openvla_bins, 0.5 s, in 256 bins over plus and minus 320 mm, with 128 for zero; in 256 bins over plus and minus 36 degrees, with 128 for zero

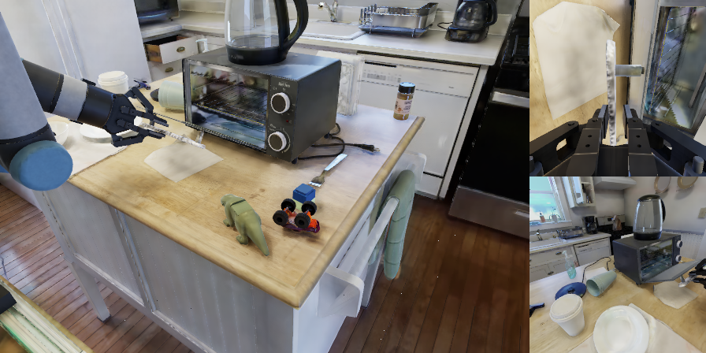R -235 -106 729, 74 23 64, 33 -94 -5, 18. Camera 419, -2 -84 -55

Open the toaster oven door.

126 139 132 132 141 125 54
